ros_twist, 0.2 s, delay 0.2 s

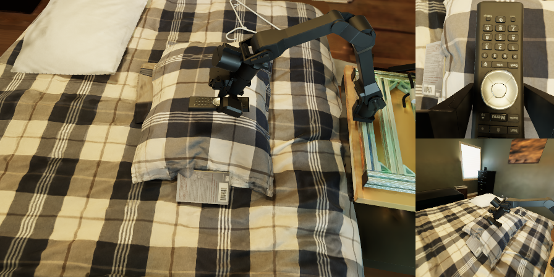R 474 138 285, 44 7 -90, 16 -99 0, 45. Camera 381 857 1084, 11 -59 -80, -98 -18 0

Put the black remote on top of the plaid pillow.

twist: {linear: {x: 0.021, y: -0.057, z: 0.008}, angular: {x: 0.00, y: 0.00, z: 0.00}}
gripper: {position: 0.000}
